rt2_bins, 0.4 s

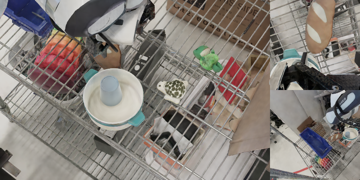R 682 79 89, 4 9 -100, 97 -26 2, 88. Camera 323 -244 912, 32 26 -91, 62 -78 0

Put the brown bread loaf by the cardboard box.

0 126 146 127 133 130 113 0
